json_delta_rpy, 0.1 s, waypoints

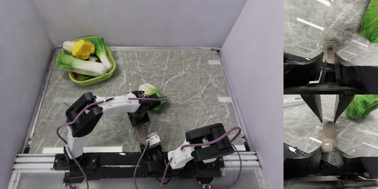R 91 -33 18, 87 37 -32, 39 -92 0, 49. L 181 7 52, 18 10 -98, 36 -93 -3, 41. Camera -191 19 969, 51 -3 -86, -1 -100 3

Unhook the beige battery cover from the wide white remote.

{"right": {"position": {"x": 0.2, "y": -0.6, "z": 0.1}, "rotation": {"roll": -0.5, "pitch": -0.1, "yaw": -0.6}, "grip": 0.44}, "left": {"position": {"x": -1.2, "y": -5.7, "z": -14.2}, "rotation": {"roll": -0.9, "pitch": -0.4, "yaw": 0.6}}}
